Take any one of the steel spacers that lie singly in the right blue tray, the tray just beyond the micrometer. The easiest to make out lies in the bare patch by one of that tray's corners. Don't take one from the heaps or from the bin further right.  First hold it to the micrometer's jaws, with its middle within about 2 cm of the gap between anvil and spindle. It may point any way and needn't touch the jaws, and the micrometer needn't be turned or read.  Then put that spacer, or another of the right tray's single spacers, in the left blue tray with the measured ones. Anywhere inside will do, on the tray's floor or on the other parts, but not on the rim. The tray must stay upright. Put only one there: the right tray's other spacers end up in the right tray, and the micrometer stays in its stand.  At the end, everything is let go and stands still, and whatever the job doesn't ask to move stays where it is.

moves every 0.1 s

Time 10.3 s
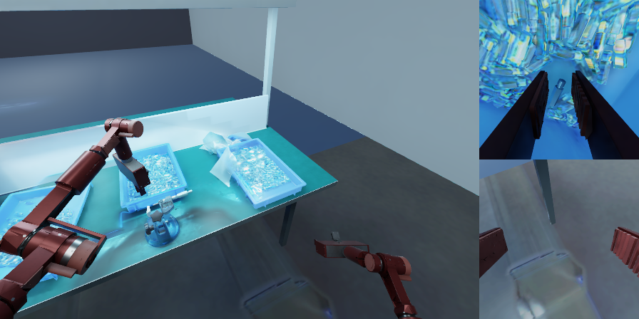C538 R599708372497575566600502502092e608654230 L403656395501600501576499435020e398599305 E500538

L499501498
L499502499
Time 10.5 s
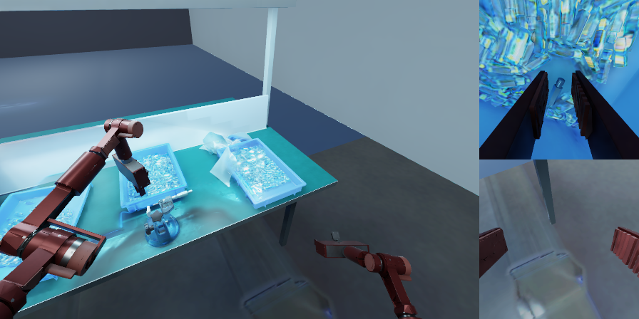C538 R599708372497575566600502502092e608654230 L402656394501600500577499436020e398600305 E500538

L500503500
L500503500
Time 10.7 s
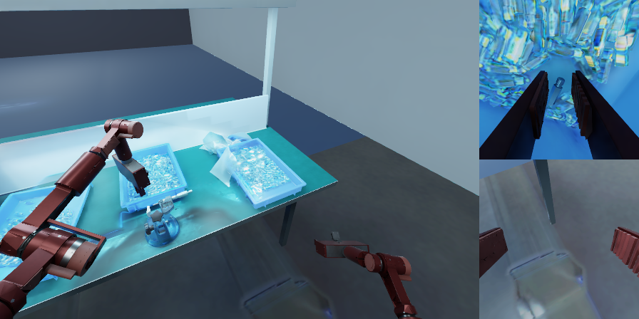C538 R599708372497575566600502502092e608654230 L402657394501600500577499436020e398600305 E500538

L500503500
L500504500
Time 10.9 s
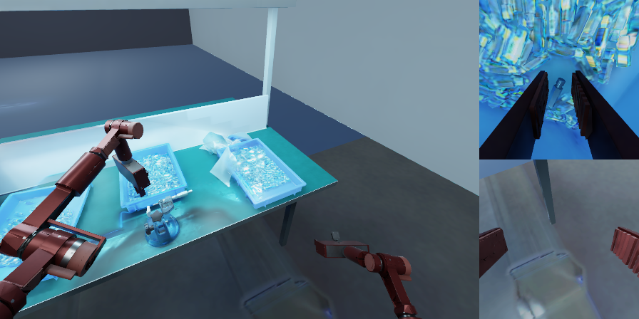C538 R599708372497575566600502502092e608654230 L402657394501600500577499436020e398600305 E500538

L500504500
L500503500
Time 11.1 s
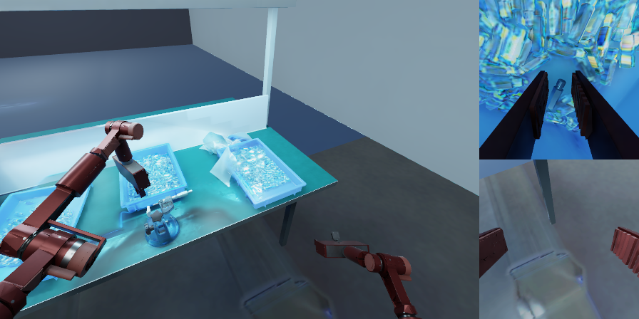C538 R599708372497575566600502502092e608654230 L402658394501600500577499436020e398600305 E500538

L500503500
L499503500
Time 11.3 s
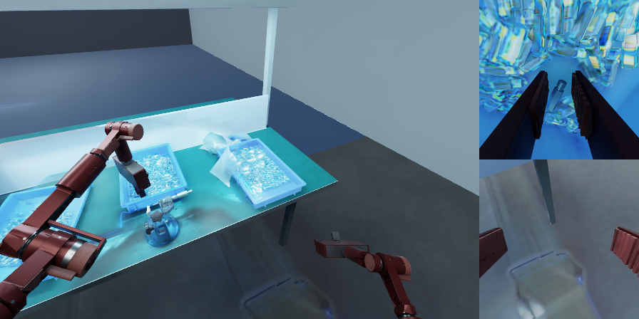C538 R599708372497575566600502502092e608654230 L402659394501600500577499436020e398601305 E500538

L499502500
L499502500
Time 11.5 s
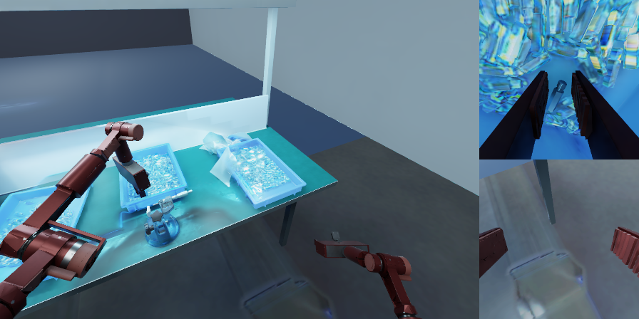C538 R599708372497575566600502502092e608654230 L402659394501600500577499436020e398601305 E500538

L499503500
L499503500
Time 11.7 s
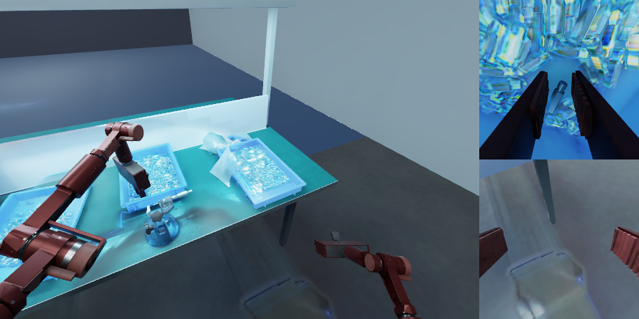C538 R599708372497575566600502502092e608654230 L402659394501600500577499436019e398601305 E500538

L500500500
hold
L500500500
hold
L499500499500500500481
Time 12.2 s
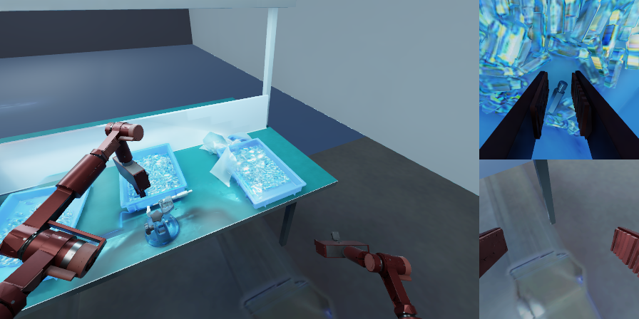C538 R599708372497575566600502502092e608654230 L402659394501600501577500436014e398601305 E500538

L499500500500500500481
L500501500500500500492
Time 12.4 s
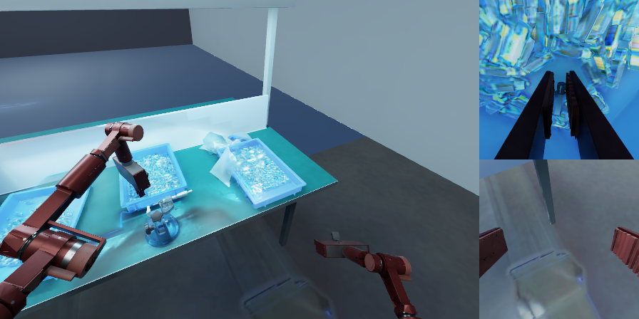C538 R599708372497575566600502502092e608654230 L402659394501600501577500436009e397601305 E500538

L500500500500500500492
L500500500500500500492
L500491500
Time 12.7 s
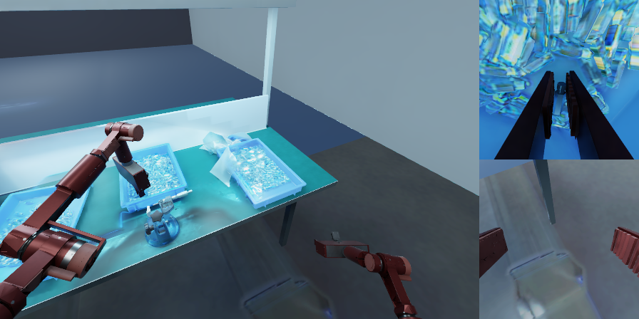C538 R599708372497575566600502502092e608654230 L402659394501600500577500436009e397601305 E500538

L500483500
L503472498500493500492
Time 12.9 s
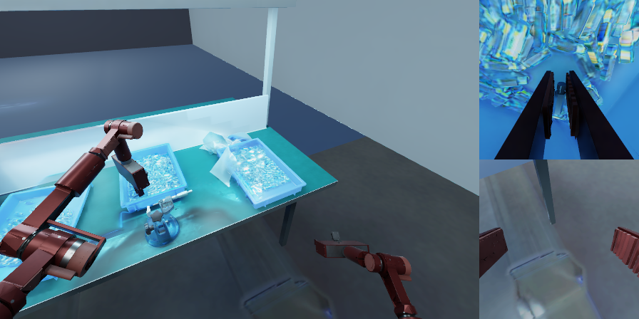C538 R599708372497575566600502502092e608654230 L402656393501600500578499438009e397600305 E500538

L505464495500485500492
L512458488500479500492
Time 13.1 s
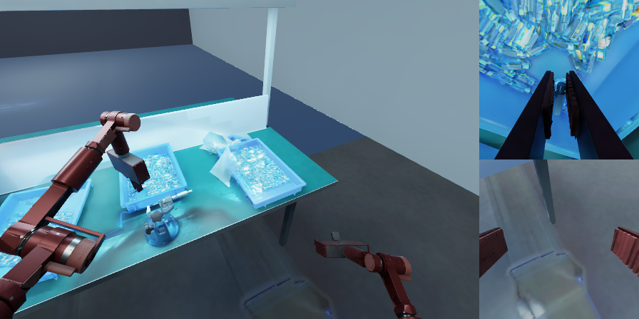C538 R599708372497575566600502502092e608654230 L403647391501600500586499450009e397599305 E500538

L518454481500475500492
L526464472501474500492
